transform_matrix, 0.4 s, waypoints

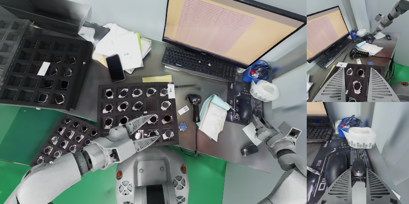R 440 -572 25, 68 -31 -67, -41 -91 0, 40. L 412 5 192, 37 -76 -53, -93 -25 -28, 71. Base. Head -16 52. Camera 354 32 705, 29 -7 -95, -7 -100 5
right matrix: 0.607 -0.411 0.680 0.440 -0.272 -0.912 -0.308 -0.572 0.746 0.002 -0.665 0.025; gripper: 0.040
left matrix: -0.079 -0.925 0.371 0.412 -0.597 -0.254 -0.761 0.005 0.799 -0.282 -0.532 0.192; gripper: 0.071
base: 0.000 0.000 0.000
head: -0.287 0.910

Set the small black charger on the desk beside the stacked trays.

right matrix: 0.605 -0.414 0.681 0.440 -0.275 -0.910 -0.309 -0.573 0.747 0.000 -0.664 0.032; gripper: 0.035
left matrix: -0.078 -0.925 0.372 0.412 -0.596 -0.256 -0.761 0.005 0.799 -0.281 -0.531 0.192; gripper: 0.070
head: -0.287 0.909
